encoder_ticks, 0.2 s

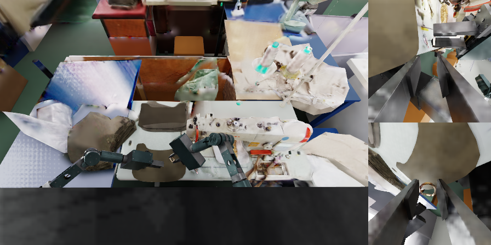R joints -104 109 73 -94 11 79 54, 333 45 127, 0 55 -83, -69 -60 -40, 25. L joints -71 -71 128 -115 -50 55 -26, 297 109 146, 0 -82 -58, 0 -58 82, 23. Torso joints 259. Base. Camera 112 -2 886, 48 -1 -88, 0 -100 0
866,3289,2877,976,2174,2942,2661,25,1245,1246,3507,740,1485,2676,1754,23,259,0,0,2048

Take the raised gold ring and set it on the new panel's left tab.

874,3305,2874,998,2174,2931,2673,20,1245,1246,3507,740,1484,2675,1754,22,259,0,0,2048
